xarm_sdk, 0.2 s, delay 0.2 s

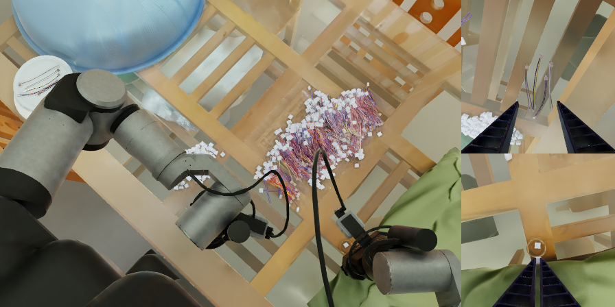R 387 -212 38, 5 20 -98, 98 -20 1, 8. L 227 72 38, 0 0 -100, -92 -39 0, 58. Camera 200 -2 996, 17 15 -97, 67 -74 0
right.set_servo_cartesian([387.3, -212.1, 37.6, 179.6, -11.7, 78.5])
right.set_gripper_position(64)
left.set_servo_cartesian([227.3, 71.9, 38.0, -179.8, 0.0, -66.7])
left.set_gripper_position(474)

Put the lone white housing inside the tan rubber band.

right.set_servo_cartesian([387.5, -212.9, 25.3, 179.6, -11.7, 78.6])
right.set_gripper_position(0)
left.set_servo_cartesian([228.8, 68.1, 19.1, -179.8, 0.0, -66.7])
